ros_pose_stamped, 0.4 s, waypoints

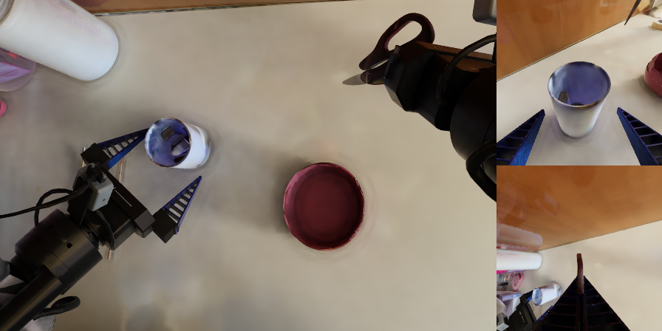R 464 -200 236, 58 44 -69, -3 -83 -56, 6. L 375 111 63, 68 -60 -42, -66 -75 0, 100. Camera 303 -200 861, 7 24 -97, 2 -97 -24
right_pose: {position: {x: 0.4642, y: -0.1998, z: 0.2365}, orientation: {x: -0.913, y: 0.104, z: -0.284, w: 0.275}}
right_gripper: {position: 0.0058}
left_pose: {position: {x: 0.3749, y: 0.1110, z: 0.0626}, orientation: {x: 0.788, y: -0.297, z: 0.505, w: 0.189}}
left_gripper: {position: 0.0996}

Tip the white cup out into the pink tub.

right_pose: {position: {x: 0.4642, y: -0.1999, z: 0.2364}, orientation: {x: -0.913, y: 0.104, z: -0.284, w: 0.275}}
right_gripper: {position: 0.0000}
left_pose: {position: {x: 0.3973, y: 0.0919, z: 0.0483}, orientation: {x: 0.789, y: -0.297, z: 0.504, w: 0.189}}
left_gripper: {position: 0.0965}
